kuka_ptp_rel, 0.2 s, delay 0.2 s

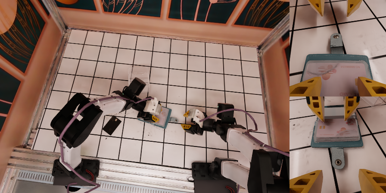R joints -1 78 18 -6 -56 -63, 216 -177 46, 27 82 -51, 95 -31 1, 41. L joints -38 117 60 -2 53 53, 245 -55 36, -24 -82 -52, -96 28 0, 40. Camera 17 12 868, 36 0 -93, 2 -100 1

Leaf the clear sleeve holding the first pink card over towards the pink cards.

R: PTP_REL {A1 -0.21, A2 0.19, A3 0.12, A4 -0.25, A5 -0.09, A6 -0.53}
R: GRIP(40.1)
L: PTP_REL {A1 -0.03, A2 0.58, A3 -0.11, A4 0.76, A5 -0.01, A6 -0.05}
L: GRIP(39.7)
